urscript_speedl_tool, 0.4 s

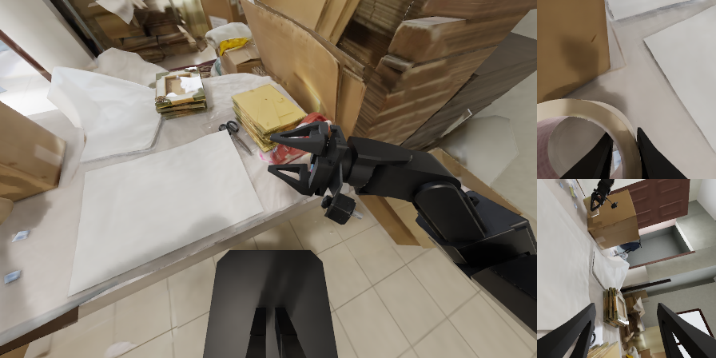R 16 196 162, -98 0 18, 5 -96 27, 59. L -656 349 113, 14 79 60, 99 -10 -11, 23. Base. Camera 438, 1 86 50, 100 -2 0

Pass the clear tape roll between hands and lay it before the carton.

speedl(in_tool([0.001, 0.001, -0.001, 0.00, 0.00, -0.01]), a=5) # right
rq_move(103) # right
speedl(in_tool([-0.047, -0.074, 0.041, 0.17, -0.06, 0.08]), a=5) # left
rq_move(255) # left
set_base([0.000, 0.000, 0.000])
